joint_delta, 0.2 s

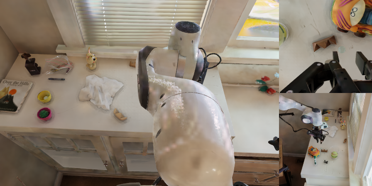R joints -7 7 -20 -110 3 120 -76, 544 -261 119, 5 -1 -100, -75 66 -5, 35. Camera 147 5 775, 55 -18 -82, -30 -95 0

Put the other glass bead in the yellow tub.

R504557523509504517393501
